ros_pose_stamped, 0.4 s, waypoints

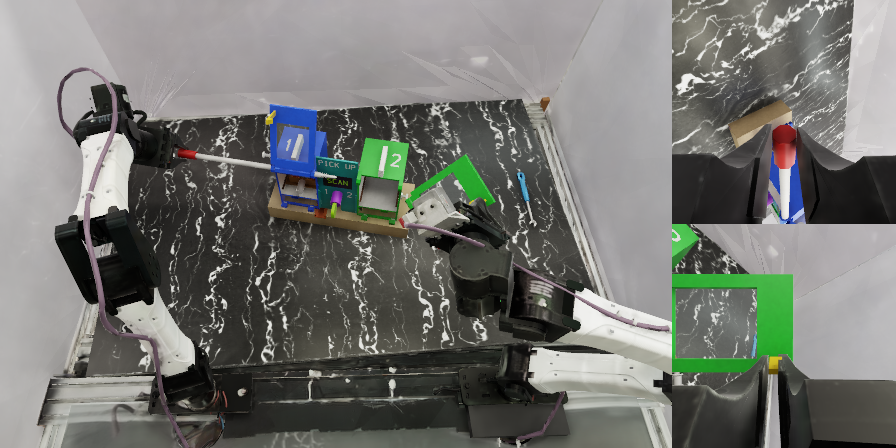R 218 -196 342, 100 -4 -8, 4 -63 77, 9. L 464 364 200, 56 -4 -83, 81 -19 55, 18. Camera -184 18 967, 51 1 -86, -2 -100 -3
right_pose: {position: {x: 0.2180, y: -0.1962, z: 0.3422}, orientation: {x: 0.672, y: 0.301, z: 0.605, w: 0.303}}
right_gripper: {position: 0.0089}
left_pose: {position: {x: 0.4642, y: 0.3639, z: 0.1996}, orientation: {x: 0.740, y: 0.606, z: 0.213, w: 0.200}}
left_gripper: {position: 0.0177}

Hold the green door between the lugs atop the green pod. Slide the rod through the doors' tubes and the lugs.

right_pose: {position: {x: 0.2579, y: -0.1449, z: 0.3521}, orientation: {x: 0.578, y: 0.462, z: 0.610, w: 0.282}}
right_gripper: {position: 0.0000}
left_pose: {position: {x: 0.4574, y: 0.3379, z: 0.1977}, orientation: {x: 0.748, y: 0.598, z: 0.181, w: 0.225}}
left_gripper: {position: 0.0042}
